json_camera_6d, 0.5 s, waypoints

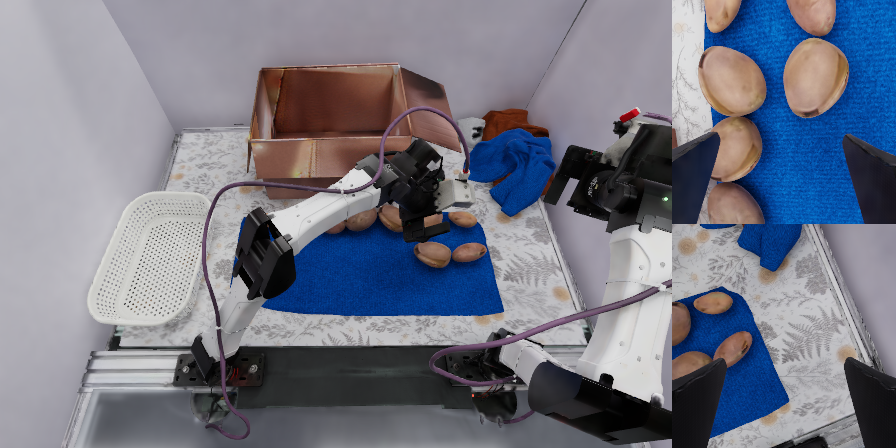R 445 -46 650, 30 -25 92, 92 32 -21, 84. L 205 -9 818, 66 33 67, -3 91 -42, 92. Camera 852, -2 -51 -86
{"right": {"position": [0.445, -0.046, 0.650], "rotation": [0.246, -0.913, -0.325, 0.923, 0.323, -0.211], "gripper": 0.084}, "left": {"position": [0.205, -0.009, 0.818], "rotation": [0.748, -0.256, -0.613, -0.032, 0.908, -0.418], "gripper": 0.092}}

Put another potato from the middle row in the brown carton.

{"right": {"position": [0.445, -0.046, 0.650], "rotation": [0.247, -0.913, -0.325, 0.923, 0.324, -0.209], "gripper": 0.084}, "left": {"position": [0.229, 0.049, 0.853], "rotation": [0.773, -0.100, -0.626, -0.223, 0.882, -0.416], "gripper": 0.092}}
